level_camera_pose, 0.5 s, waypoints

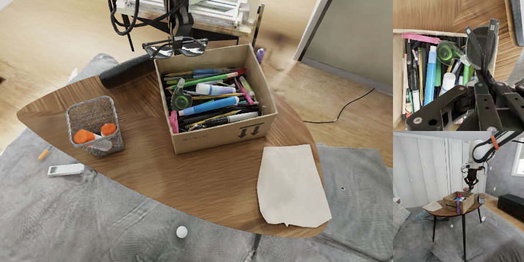R -42 386 396, -7 98 -19, -31 16 94, 6. Camera 552, 0 90 44, 100 0 0
R490596349493598481469516594006

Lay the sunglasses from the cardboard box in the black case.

R462598359506599484456517588000
